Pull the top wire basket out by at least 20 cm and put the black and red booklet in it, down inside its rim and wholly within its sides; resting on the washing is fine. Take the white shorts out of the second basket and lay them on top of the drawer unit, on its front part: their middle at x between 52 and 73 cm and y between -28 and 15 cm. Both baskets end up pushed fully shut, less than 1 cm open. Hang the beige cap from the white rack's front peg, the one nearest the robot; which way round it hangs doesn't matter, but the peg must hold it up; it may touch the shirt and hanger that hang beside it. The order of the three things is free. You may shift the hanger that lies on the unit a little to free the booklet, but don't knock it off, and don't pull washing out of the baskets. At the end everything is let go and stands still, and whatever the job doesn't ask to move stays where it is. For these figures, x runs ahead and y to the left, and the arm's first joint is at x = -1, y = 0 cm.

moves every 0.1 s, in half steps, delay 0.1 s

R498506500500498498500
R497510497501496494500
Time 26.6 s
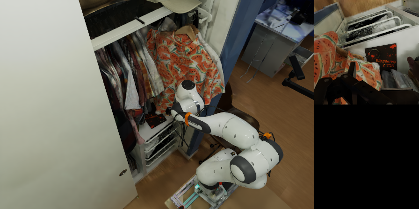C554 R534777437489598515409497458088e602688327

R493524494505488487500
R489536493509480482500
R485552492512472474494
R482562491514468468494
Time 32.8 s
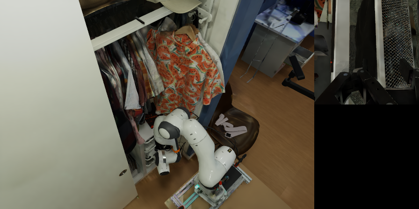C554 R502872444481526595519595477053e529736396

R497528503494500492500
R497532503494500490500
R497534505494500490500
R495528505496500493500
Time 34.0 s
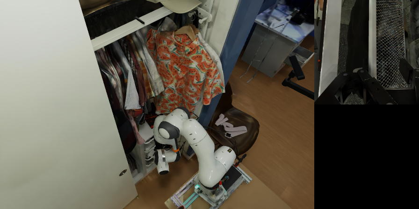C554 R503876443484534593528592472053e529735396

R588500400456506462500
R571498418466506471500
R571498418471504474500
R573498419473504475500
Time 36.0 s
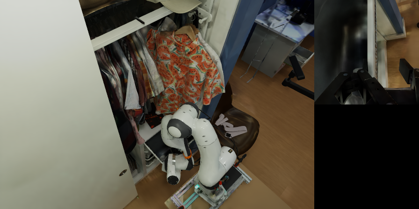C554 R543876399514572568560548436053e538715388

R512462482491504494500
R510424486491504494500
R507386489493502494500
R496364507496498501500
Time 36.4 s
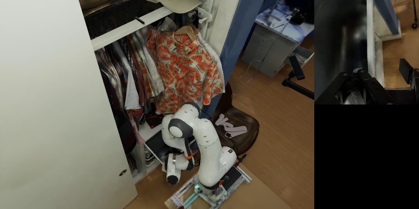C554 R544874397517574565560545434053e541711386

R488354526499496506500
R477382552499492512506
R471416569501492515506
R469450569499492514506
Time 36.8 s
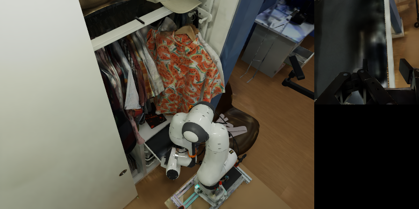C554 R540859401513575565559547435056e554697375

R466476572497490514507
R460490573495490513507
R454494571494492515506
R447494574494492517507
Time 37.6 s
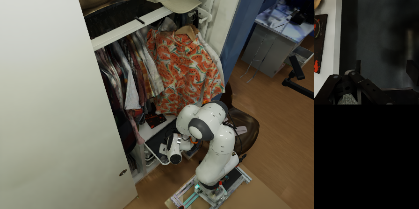C554 R527853423493574567557558442072e563693376

R446508569492492517507
R447508576492494517506
R446508578492494517506
R448508570492494517506
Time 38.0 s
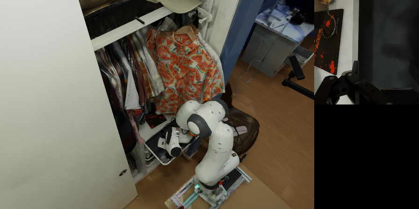C554 R520852434484574566554562444082e563696381

R449510568492494515500
R448512570493494513500
R450516562494496509500
R453520557494498507500
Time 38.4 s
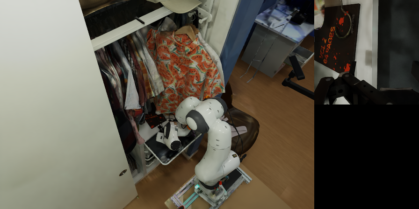C554 R513853444476573564552566445085e563699387

R456524547493498502500
R459526543494498501500
R461524540
R466520539
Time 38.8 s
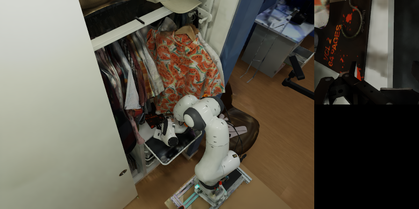C554 R507856450474572564550567445085e561703392

R471516534
R474512529
R477510525
R480508522
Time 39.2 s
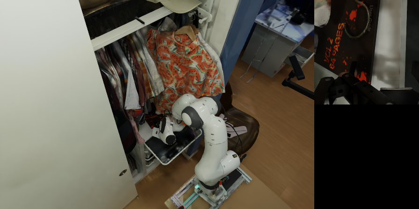C554 R503858455473572564550567445085e560707396

R484506517
R484506517
R484506517
R486504515
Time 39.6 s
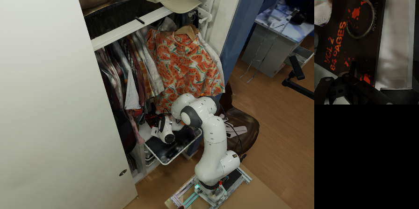C554 R502859457473572564550567445085e559708398

R487506513
R489508510e508512516
R492508506e508510516
R495508503
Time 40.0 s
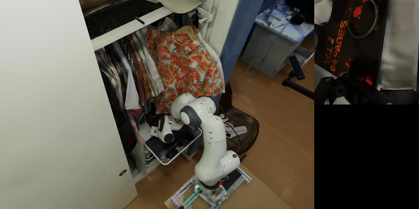C554 R501860458473573563550567445085e558710399

R497504503
R497504505
R497504505
R497504505
R497504505
R497504505
R497504505
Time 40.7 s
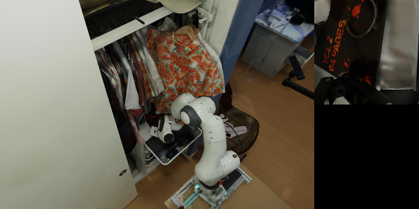C554 R500861458473573563551566445086e559710399

R497504503
R498504501
R499504498
R499504498
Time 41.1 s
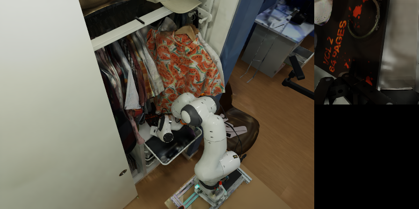C554 R500861458474573563551566444086e560711400

R499504498
R499504498
R500504498
R500504498
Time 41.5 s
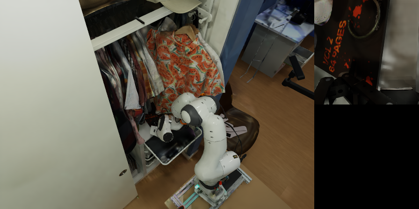C554 R500861458474574563551565444086e560711400

R500504498
R500504498
R502504490500502500500
R506502485502502499500
R509502480503504497500
R512500474505504495500
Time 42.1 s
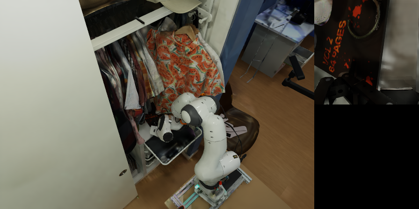C554 R500861458475574562551565444086e560711400

R516500467506506493500
R518500461508506494500
R521498456506504493500
R524498450506504493500
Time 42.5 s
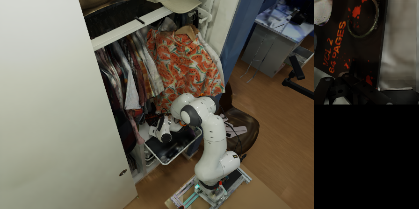C554 R500861458478573565550566443086e559710400

R528498445504502493500
R531498442504502493500
R532498438504502493500
R534496438502502492500
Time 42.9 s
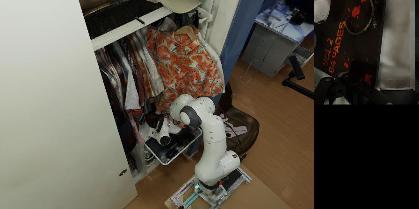C554 R500861456480572567550566444086e558710399

R536496437501502494500
R537496439501502494500
R537496439503504495500
R537496441503504495500
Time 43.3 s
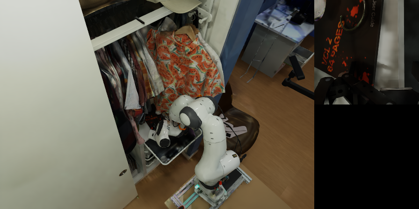C554 R502861453482571568550566444086e557709397

R537496441504504493500
R539496442504504493500
R539496442503504495500
R539496442503504495500
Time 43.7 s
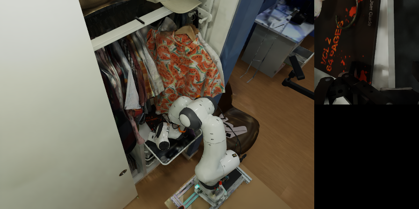C554 R503861449484571569550566444086e556708396

R541496442503504495500
R541496442503504495500
R541496442503504495500
R541496442501504494500
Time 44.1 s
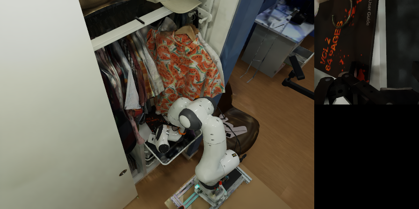C554 R504860446487570570550566444086e555707394

R541496440501504494500
R541494442503504495500
R541494442503504495500
R541494442503504495500
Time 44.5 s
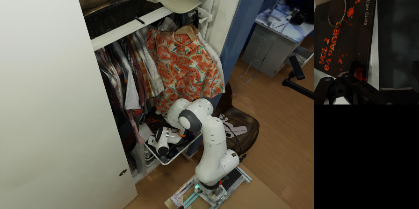C554 R506860443489569571550566444086e554707393

R541494442503504495500
R540494444503504495500
R542494444503502495500
R542494444503502495500
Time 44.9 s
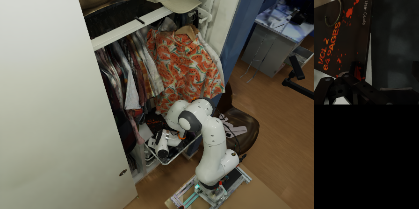C554 R507860439492568572550566444086e553706391

R542494444503504497500
R542494444503504497500
R538478452
R535460457
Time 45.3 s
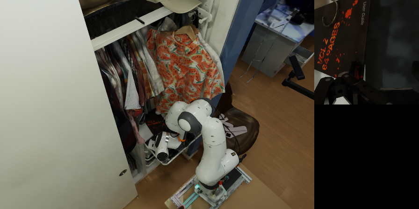C554 R509860436494568573551565444086e553706390

R541452469497494505500
R544444482493486511500
R534448502495484513500
R527452523496488516500
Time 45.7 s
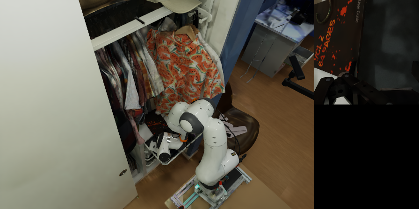C554 R511860431491572569553562442086e555703388

R510462535501494513500
R493472537506498510500
R476480539506498510500
R465488541506498508500
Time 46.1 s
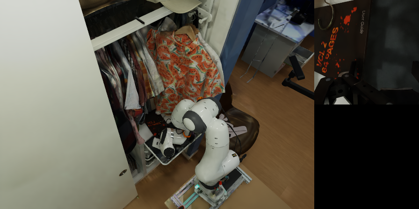C554 R512858435487573567552562442086e559702388

R468496540505498505500
R472500539505498505500
R477502534505498503500
R481500528505498503500
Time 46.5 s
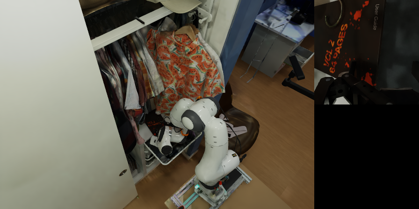C554 R508859440486573567551563442086e558704391

R483496527505496503500
R485492527505496503500
R490488522506496501500
R491490520506496501500
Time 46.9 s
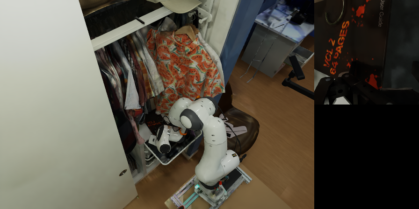C554 R505860442486573567550564442086e556706393

R491492520506496501500
R491494518
R494496515
R495498513
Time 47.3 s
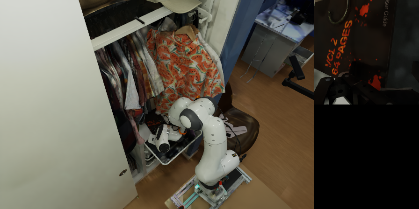C554 R504860444486572567551564442086e556706394

R498502510
R501504506
R503504505
R503504505
R503504505
R503504505
R503504505
R503504505
R503504505
R503504505
R503504505
R503504505
R503504505
R503504505
R503504505
R506504499
R510504494504500501500
R513502489506500499500
R516502483506500499500
R522502479507502498500
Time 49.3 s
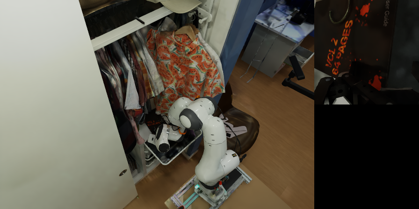C554 R503860444485572568551564442086e556707394

R525500473507502498500
R528500468507504498500
R532500462505504497500
R535498459505506497500
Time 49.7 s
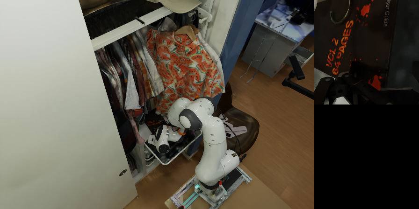C554 R504860444486571569551565444086e555707394

R538498456505506497500
R540498452505506497500
R543498451505506497500
R545498449503506497500
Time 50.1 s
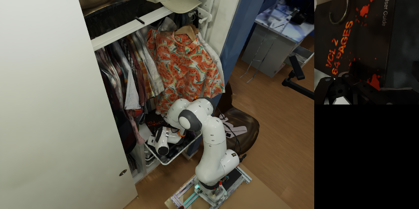C554 R505860443488569571551565444086e554707393

R548498448503508497500
R548496446503508497500
R550496446503508495500
R550496446503506495500
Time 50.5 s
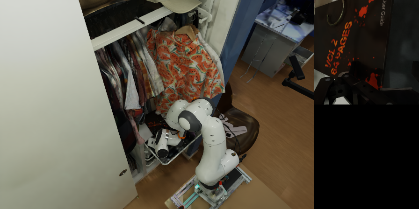C554 R506860440491568572551566444086e553706392

R552496447503506495500
R552496449503506495500
R552496449503506495500
R548478454503504497500
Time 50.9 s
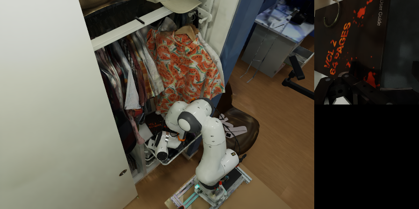C554 R508860437494567574551565444086e553706391

R542462461
R539458468510504509500
R530454478519502517500
R519454490532502530489
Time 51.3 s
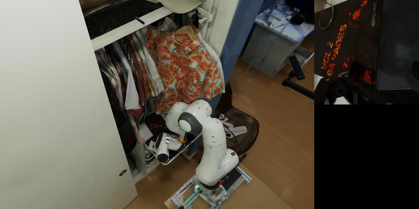C554 R512860434496568573551565443086e552705389

R506452501540500539489
R497456503545500544482
R489464502544498546492
R483470502544496548485
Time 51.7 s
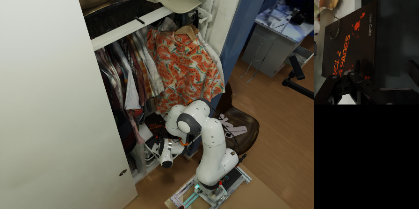C554 R514857434491555583539579453071e550707389

R481474502544494550491
R480474507542494547483
R478474513538494546491
R476472515528494536491
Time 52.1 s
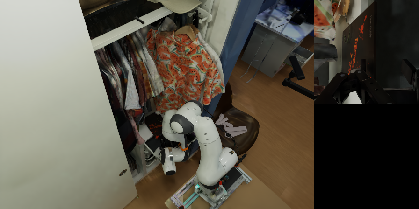C554 R514857435484535592523592469054e542716393

R472470520522492530490
R470464523518492527490
R469460525519490525490
R472462524519490525500
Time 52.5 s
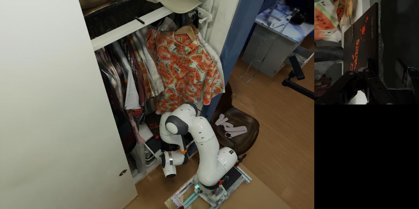C554 R513858437482525595514596477040e537723396

R472464522519490525500
R474468514515490522500
R476470506512490519500
R477468503508490516500
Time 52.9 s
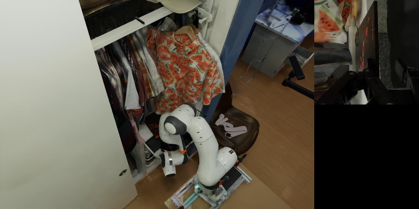C554 R512857440482519596510598482040e536726397

R477468501506490516500
R477468501506488516500
R477468501507488514500
R484468500507490512500
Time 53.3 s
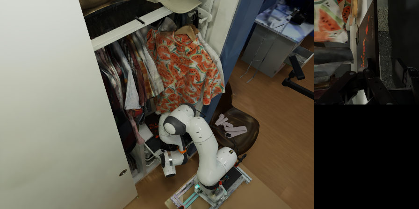C554 R511856440480518596508598484040e535727397

R490472498504494509500
R495478497503496505500
R500482498
R504486499
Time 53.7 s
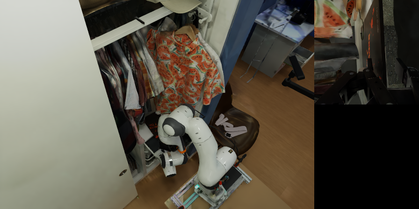C554 R509854440476514596504599486040e534727395

R506490499
R506494499
hold
hold
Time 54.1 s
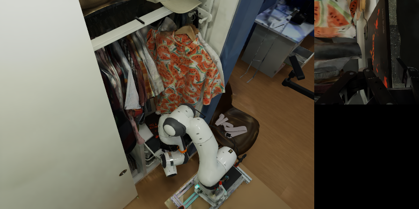C554 R509852440475514596504599487040e534725394

R500506502
R500506502
R500506502
R500506502
R500506502
R500506502
R500506502
R500506502498502500460
R500506502498502500460
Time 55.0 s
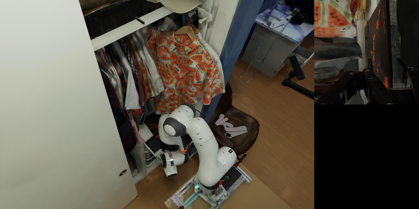C554 R509852440475514596504599487040e535725394

R500504502500502500461
R499504504500502500477
R500504502500502500491
R502506500498502500492
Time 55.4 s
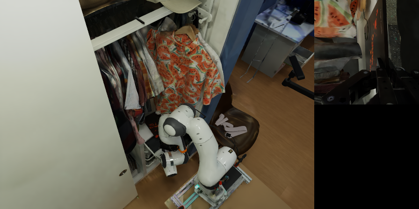C554 R509852440475514596504599487009e535725394

R502506499498500500492
R502506499
R502506499
R502506499
R502506499
R508504475500504500492
R511502453502508500492
R517500430506512501492
R521498414508514500492
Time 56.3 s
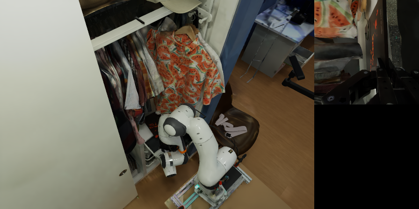C554 R509852439477513597503599487008e534725394

R523500405508514500493
R525500405508514502493
R528500408508516502493
R531500415508518502494
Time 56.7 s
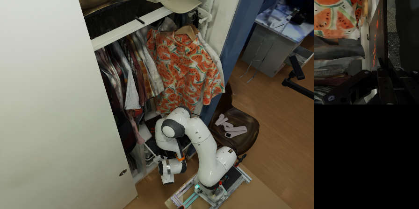C554 R512850428485510598502600491006e530729393

R539498425505524503494
R545496435505530503494
R556494448505538503494e475526484
R565492454503542503494e482520489
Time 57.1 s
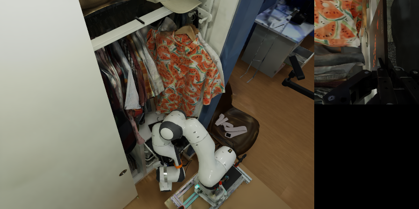C554 R517850418497509600500600491006e526733392

R565490460503542503494
R560488465501538502494
R554488472501534502494
R540488481504524501494
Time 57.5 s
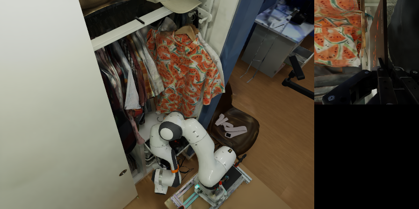C554 R525850412516510598497599490006e526735391

R536486486504522501494
R532486485504520499494
R533486483504520499494
R529484482504518499494
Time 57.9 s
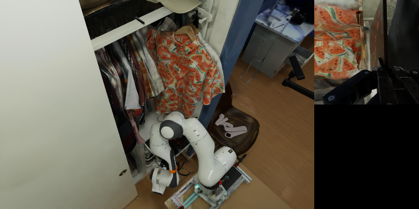C554 R530850411526512596495599489006e527735393

R529484484504516499494
R527482484504516499494
R527482484504514499494
R520482486504512499495
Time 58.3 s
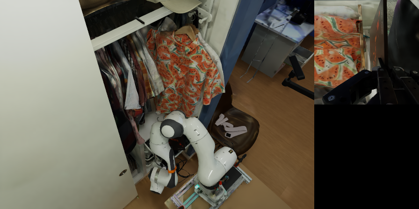C554 R533850410533513593493599489006e527735394

R515482487507508498494
R511480490507504498495
R509480490507504498495
R508478492507502498495
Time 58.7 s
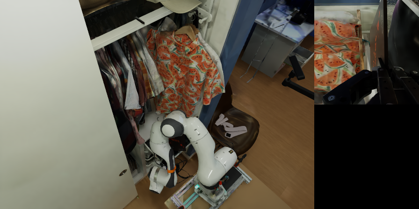C554 R534851409536514592493599488006e528735395

R508478492509502498495
R506478493509502498495
R501482496507500498495
R499488498
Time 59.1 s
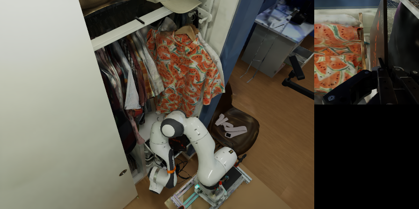C554 R535849409538512592493599490006e528735395

R496494499
R496496499
hold
hold
